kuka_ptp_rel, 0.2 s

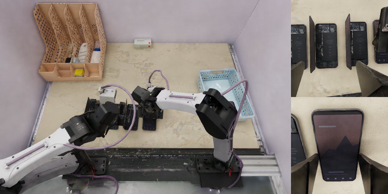R joints 54 114 77 -42 16 58, 239 0 18, 32 -2 -95, -9 -100 -1, 70. L joints -52 49 39 -38 -34 -32, 202 175 149, 77 -9 -63, -12 -99 0, 88. Camera -111 33 859, 48 -1 -88, -2 -100 1

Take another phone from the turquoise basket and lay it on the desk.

R: PTP_REL {A1 -0.08, A2 -0.14, A3 -0.19, A4 0.17, A5 -0.15, A6 -0.05}
R: GRIP(28.4)
L: GRIP(88.0)
